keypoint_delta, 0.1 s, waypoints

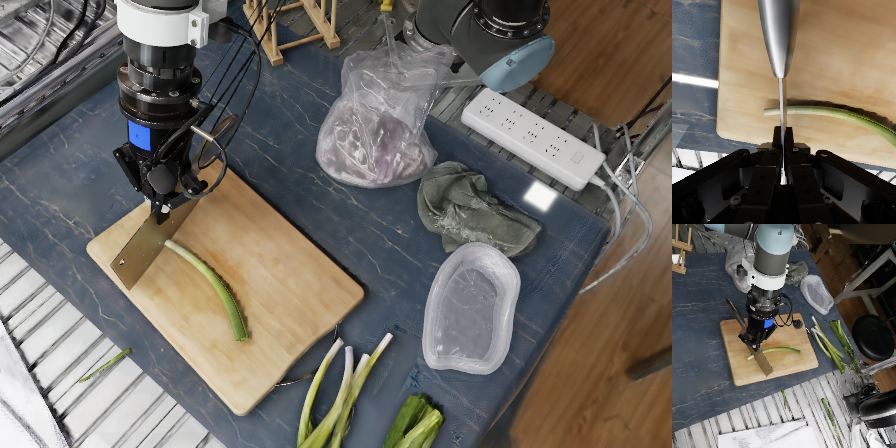R -210 666 390, -17 94 -30, 88 0 -47, 3. Camera 754, 3 87 49, 100 -4 0

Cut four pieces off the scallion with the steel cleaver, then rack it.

R500503500504500498496500501
